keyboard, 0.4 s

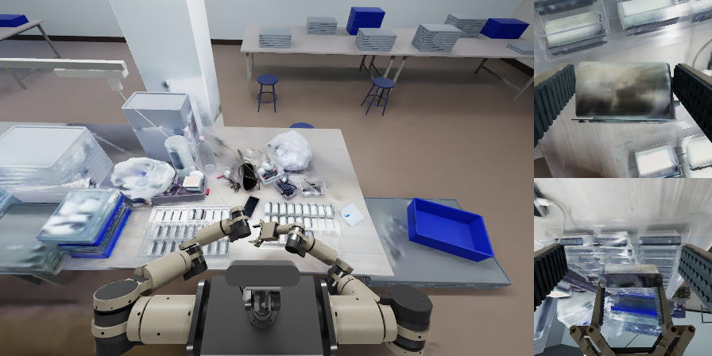R -63 1054 519, -68 69 23, -21 13 -97, 75. L -161 1060 530, -17 97 17, 22 -13 97, 68. Camera 1184, 1 76 65, 100 -2 0

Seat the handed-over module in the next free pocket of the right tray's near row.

R> a37 r7 s4 L> d6 s3 x11
